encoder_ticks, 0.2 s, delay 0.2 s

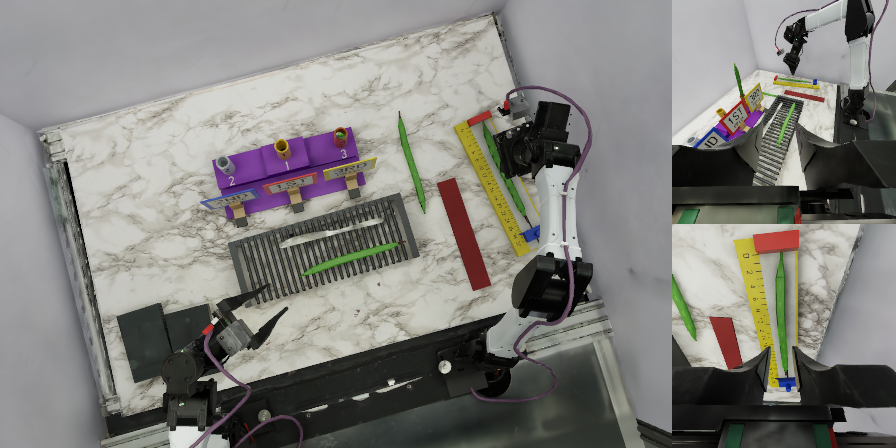R joints -24 117 99 -54 -9 -29, 403 -475 89, 34 3 -94, 10 -100 1, 36. L joints -17 53 40 14 51 -1, 245 96 298, 39 -92 0, -92 -39 0, 49. Camera 236 -21 1342, 11 -3 -99, -27 -96 0
1771,3385,3170,1439,1947,1713,36,1858,2651,2499,2211,2629,2036,49

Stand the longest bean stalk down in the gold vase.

1822,3557,3418,1292,1981,1692,36,1858,2651,2499,2211,2629,2036,50
